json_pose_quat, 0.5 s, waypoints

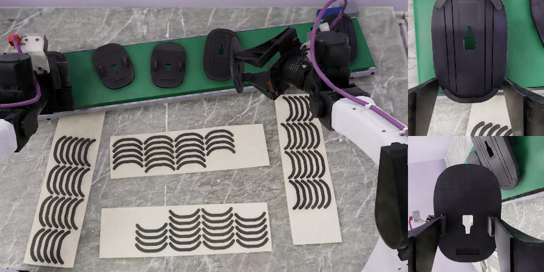R 479 -101 135, 65 64 -42, -22 -37 -90, 64. L 427 327 77, 75 11 -65, 12 -99 -2, 79. Camera 2 -5 863, 39 -1 -92, 3 -100 2
{"right": {"position": [0.479, -0.101, 0.135], "rotation": [0.487, -0.793, 0.281, -0.235], "gripper": 0.064}, "left": {"position": [0.427, 0.327, 0.077], "rotation": [0.036, -0.906, -0.052, -0.418], "gripper": 0.079}}

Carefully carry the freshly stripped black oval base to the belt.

{"right": {"position": [0.461, -0.075, 0.183], "rotation": [0.598, -0.715, 0.289, -0.219], "gripper": 0.049}, "left": {"position": [0.442, 0.328, 0.068], "rotation": [0.044, -0.884, -0.077, -0.459], "gripper": 0.065}}
